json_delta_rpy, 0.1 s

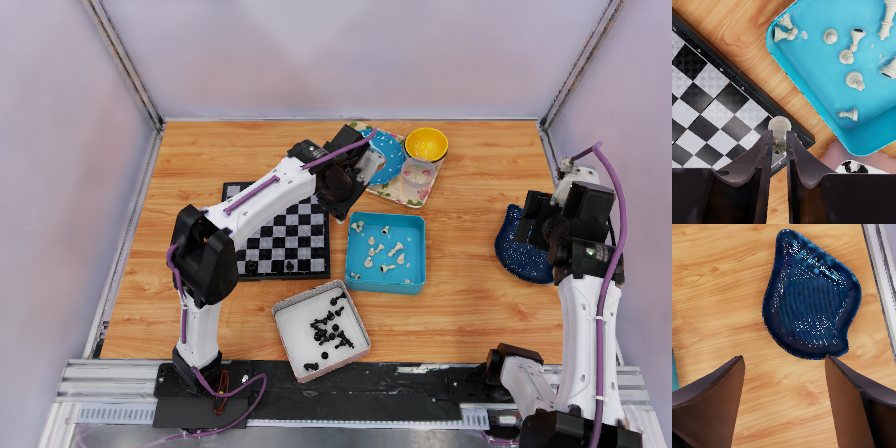R 254 -369 221, 73 -18 -65, -24 -97 0, 60. L 338 20 143, 30 -26 -92, -68 -74 -1, 9. Camera -169 11 958, 51 2 -86, 2 -100 -2

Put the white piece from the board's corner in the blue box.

{"left": {"position": {"x": -8.6, "y": -19.5, "z": -5.2}, "rotation": {"roll": 0.0, "pitch": -0.1, "yaw": -1.8}, "grip": 0.00}}
